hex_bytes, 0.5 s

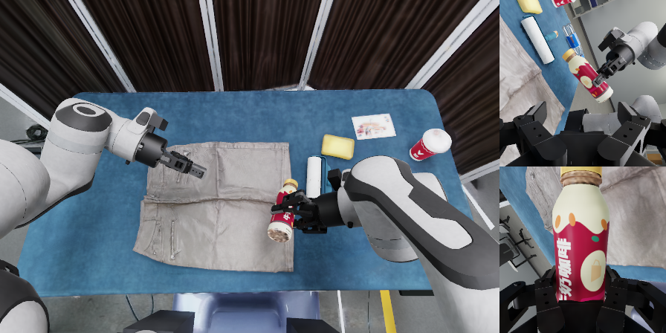R 87 668 110, -78 62 -4, 55 67 -49, 51. L -109 625 210, 89 31 -33, 16 -90 -39, 85. Camera 861, 1 94 34, 100 -1 0

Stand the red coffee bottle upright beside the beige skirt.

8445A9933AA17B7428DE09097868AB62588268B000
